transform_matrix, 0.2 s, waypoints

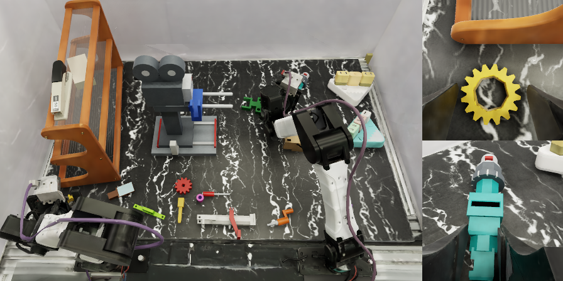R 557 -242 30, 81 -55 -18, -56 -83 -1, 34. L 154 458 28, 86 14 -49, 16 -99 0, 82. Camera -172 -4 921, 52 4 -85, 2 -100 -4
right matrix: 0.147 -0.563 0.813 0.557 -0.109 -0.826 -0.553 -0.242 0.983 -0.007 -0.182 0.030; gripper: 0.034
left matrix: 0.481 0.160 0.862 0.154 0.078 -0.987 0.140 0.458 0.873 0.000 -0.487 0.028; gripper: 0.082

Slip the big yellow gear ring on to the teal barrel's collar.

right matrix: 0.145 -0.564 0.813 0.557 -0.109 -0.826 -0.553 -0.242 0.983 -0.008 -0.182 0.030; gripper: 0.000
left matrix: 0.482 0.182 0.857 0.154 0.094 -0.983 0.156 0.457 0.871 0.005 -0.491 0.020; gripper: 0.081
